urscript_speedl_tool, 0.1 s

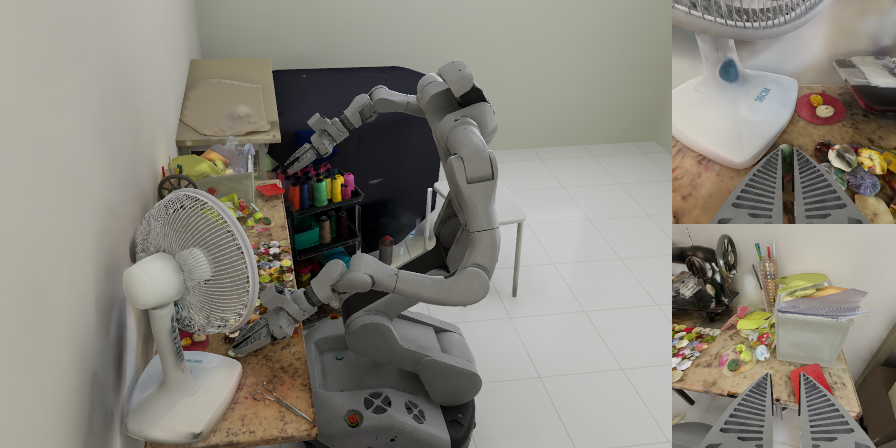R -162 1105 1975, -78 57 -25, -30 0 95, 35. L -259 1217 1197, -80 57 -18, -22 0 98, 12. Base. Camera 1238, 0 56 83, 100 0 0

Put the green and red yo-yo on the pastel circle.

speedl(in_tool([0.000, 0.000, 0.000, 0.00, 0.00, 0.00]), a=5) # right
rq_move(179) # right
speedl(in_tool([0.053, -0.020, -0.038, 0.04, 0.02, 0.00]), a=5) # left
rq_move(242) # left
set_base([0.000, 0.000, 0.00])
